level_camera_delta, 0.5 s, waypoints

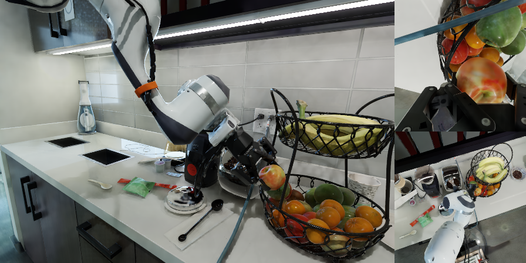R 211 235 478, 70 67 -24, 67 -50 55, 66. Camera 402, 1 22 98, 100 -3 0

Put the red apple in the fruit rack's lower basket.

R576536502500498498460
